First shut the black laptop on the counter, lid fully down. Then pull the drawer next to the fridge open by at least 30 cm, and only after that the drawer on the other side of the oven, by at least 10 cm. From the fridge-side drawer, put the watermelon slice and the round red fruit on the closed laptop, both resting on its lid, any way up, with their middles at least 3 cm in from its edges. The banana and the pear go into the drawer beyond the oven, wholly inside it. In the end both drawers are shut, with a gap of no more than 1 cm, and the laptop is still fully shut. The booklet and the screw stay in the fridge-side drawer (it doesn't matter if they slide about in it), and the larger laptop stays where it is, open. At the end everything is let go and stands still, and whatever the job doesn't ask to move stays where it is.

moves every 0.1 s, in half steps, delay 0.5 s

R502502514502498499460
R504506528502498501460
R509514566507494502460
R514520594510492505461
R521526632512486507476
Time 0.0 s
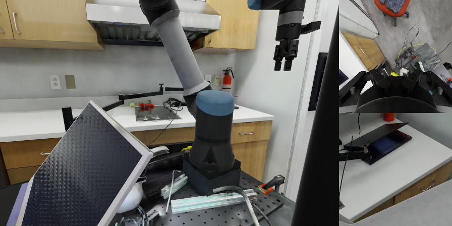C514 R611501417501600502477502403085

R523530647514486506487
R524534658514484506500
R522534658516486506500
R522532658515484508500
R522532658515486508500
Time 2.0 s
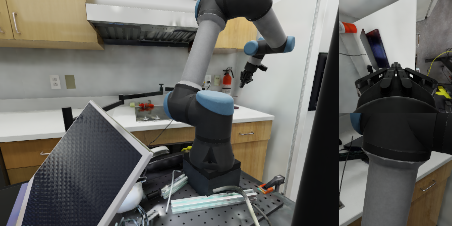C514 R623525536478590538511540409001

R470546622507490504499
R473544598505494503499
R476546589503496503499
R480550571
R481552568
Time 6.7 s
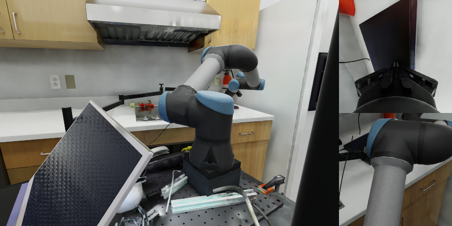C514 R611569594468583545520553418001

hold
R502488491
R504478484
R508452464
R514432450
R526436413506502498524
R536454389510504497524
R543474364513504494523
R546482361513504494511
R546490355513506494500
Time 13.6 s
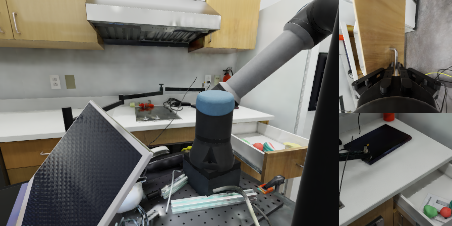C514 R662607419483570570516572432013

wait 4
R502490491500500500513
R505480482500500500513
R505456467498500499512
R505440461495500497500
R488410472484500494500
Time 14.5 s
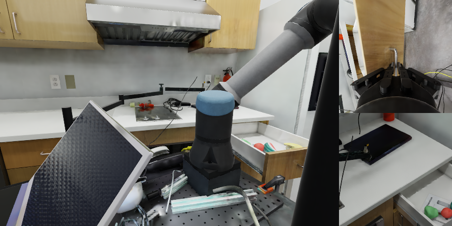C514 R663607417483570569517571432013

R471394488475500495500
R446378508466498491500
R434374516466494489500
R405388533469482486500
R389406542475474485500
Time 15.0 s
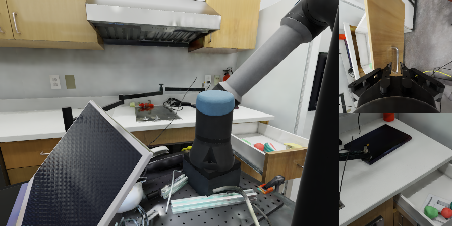C514 R663599412484572567518569430026

R370434554481466485500
R365446557485462486500
R360458561490458488500
R360462561492458488500
R360466561492458488500
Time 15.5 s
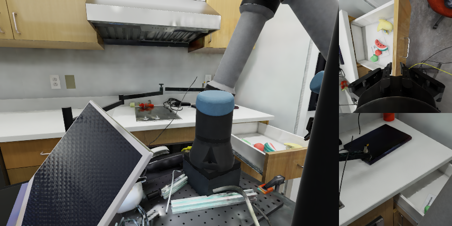C514 R649573414487587547528549417026

R360466561492456486500
R360464561490456486500
R360464561490456488500
R360464561490458488500
R360466561492458488500
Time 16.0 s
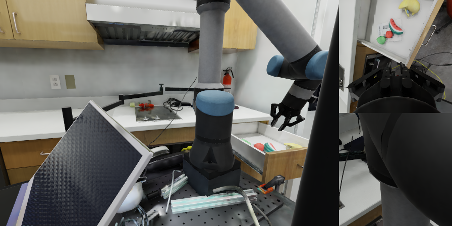C514 R615560428485593532559535427026

R357466560492458488500
R357466558492456488500
R355466554490456488500
R357466551492456488500
R354466544492458488500
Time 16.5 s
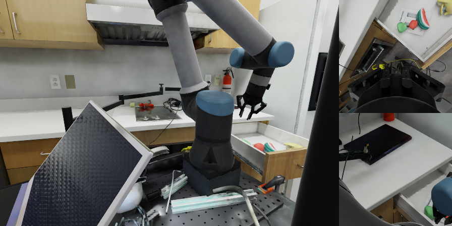C514 R584552442486597520584523450026

R353466540495456489500
R351466532495456489500
R350468528495456491500
R349472520495456491500
R348474516496456493500
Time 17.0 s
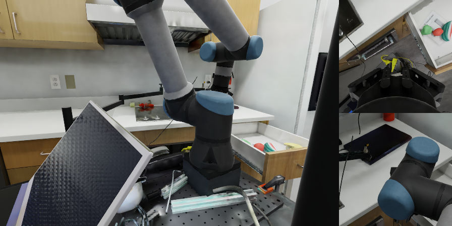C514 R554545453490599511597513477026

R346474509496456493500
R344476503496456493500
R346478496496456495500
R347480490496456495500
R347480483497458497500
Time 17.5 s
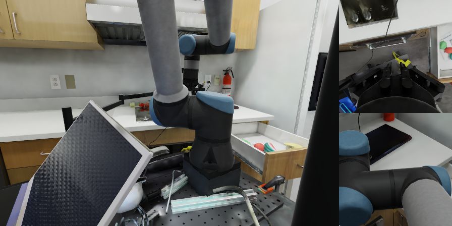C514 R517537459496600504599504515026

R345482478499458496500
R345486471499458498500
R346488467499458498500
R347490463499458498500
R347492463499458498500
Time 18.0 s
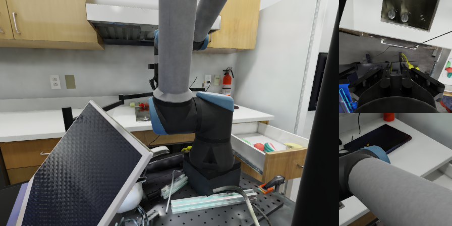C514 R486532459499600501589501545026

R346496461501458498500
R346500461501460498500
R348506460505458496500
R348512460505458494500
R349520462508458493500
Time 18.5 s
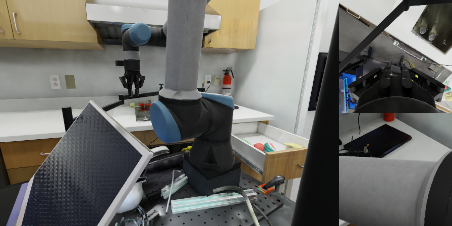C514 R448528451500600501567499574026

R347526463510458491500
R349538464516458489500
R351546463517458488500
R360564465523460487500
R365576467526460484500
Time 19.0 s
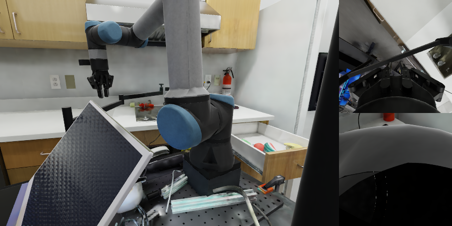C514 R418528443502600504543495590026

R373594473532464482500
R378602476534466481500
R387614484535472483500
R392620489535474485500
R402630502533482490500
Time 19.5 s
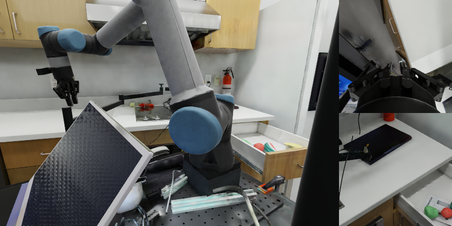C514 R385537435507598520511480597026

R413636509531488493500
R431634521526496496500
R442630524525500499500
R459610523519502501500
R466594519515502500500
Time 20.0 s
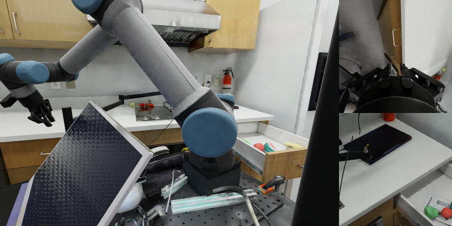C514 R357563431512586550483452586026

R478564511510500499500
R483546505506500500500
R494526500
R497516497
R501510496
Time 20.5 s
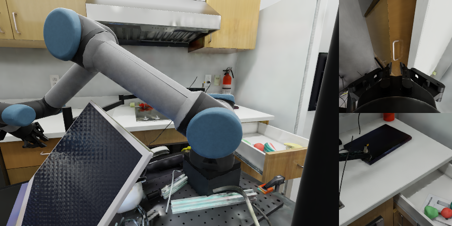C514 R345588437512576564482438576026

R501510496
R499510498
R501510498
R499508498
R501504498
